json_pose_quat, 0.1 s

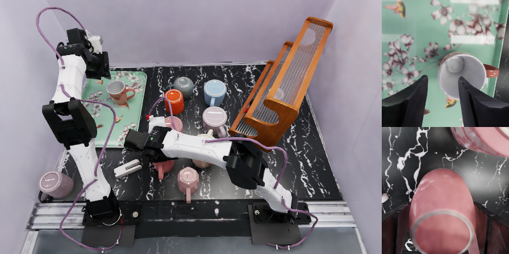R 206 133 70, 48 4 -87, 14 -99 3, 78. L 535 387 164, 60 -2 -80, 3 -100 5, 39. Camera -126 17 852, 51 0 -86, -1 -100 -1
{"right": {"position": [0.206, 0.133, 0.070], "rotation": [0.005, -0.965, -0.072, -0.251], "gripper": 0.078}, "left": {"position": [0.535, 0.387, 0.164], "rotation": [0.017, 0.949, 0.020, 0.315], "gripper": 0.039}}

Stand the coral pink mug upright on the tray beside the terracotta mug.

{"right": {"position": [0.202, 0.123, 0.118], "rotation": [0.005, -0.970, -0.055, -0.238], "gripper": 0.037}, "left": {"position": [0.545, 0.367, 0.237], "rotation": [0.106, 0.886, 0.123, 0.434], "gripper": 0.040}}
